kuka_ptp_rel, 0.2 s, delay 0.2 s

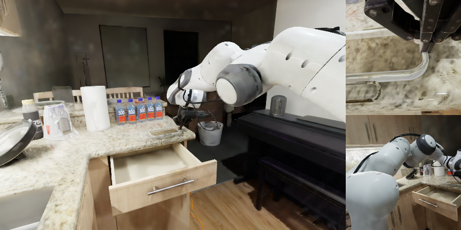R joints 14 59 -28 -64 43 140 -17, 867 -44 25, 42 6 -90, -8 -99 -11, 4. Camera 9 418 356, 87 -42 -25, -44 -90 -3

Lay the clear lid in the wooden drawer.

PTP_REL {A1 1.34, A2 -3.57, A3 -0.41, A4 -4.57, A5 -0.19, A6 0.85, A7 -0.87}
GRIP(0.0)
